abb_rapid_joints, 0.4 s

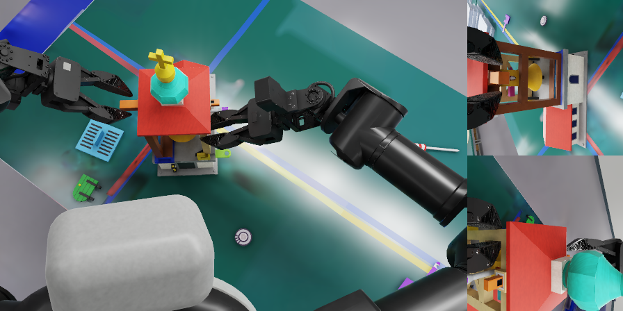R joints -68 -61 82 -110 -52 10 47, 389 -33 229, -8 86 -50, 100 9 0, 16. L joints 57 115 50 -113 -113 -18 41, 431 127 265, 6 -71 -70, 100 9 -1, 38. Camera 78 -111 1114, 29 2 -96, 6 -100 0
T_ROB_R: MoveAbsJ [-68.1,-61.2,81.6,-110.1,-51.9,10.1,46.9], vmax, fine, tool0;
T_ROB_R: g_MoveTo 16.0;
T_ROB_L: MoveAbsJ [57.0,114.6,49.9,-113.1,-112.6,-18.0,40.6], vmax, fine, tool0;
T_ROB_L: g_MoveTo 38.2;

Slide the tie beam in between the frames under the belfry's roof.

T_ROB_R: MoveAbsJ [-68.1,-61.1,81.6,-110.0,-52.0,10.1,47.0], vmax, fine, tool0;
T_ROB_R: g_MoveTo 29.9;
T_ROB_L: MoveAbsJ [57.1,114.6,49.9,-113.1,-112.7,-18.0,40.6], vmax, fine, tool0;
T_ROB_L: g_MoveTo 38.5;
